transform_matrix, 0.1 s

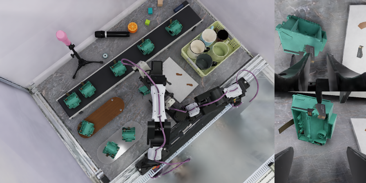R 261 70 40, 100 9 -1, 9 -100 3, 83. L 321 62 99, 34 4 -94, 10 -99 0, 23. Camera 138 300 1402, 15 -12 -98, -62 -78 0
right matrix: 0.009 0.091 0.996 0.261 0.028 -0.995 0.091 0.070 1.000 0.027 -0.011 0.040; gripper: 0.083
left matrix: 0.936 0.100 0.338 0.321 0.094 -0.995 0.036 0.062 0.340 -0.002 -0.940 0.099; gripper: 0.023

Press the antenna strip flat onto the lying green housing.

right matrix: 0.009 0.091 0.996 0.262 0.028 -0.996 0.090 0.070 1.000 0.027 -0.011 0.040
left matrix: 0.952 0.099 0.289 0.317 0.083 -0.994 0.066 0.064 0.294 -0.039 -0.955 0.076; gripper: 0.024
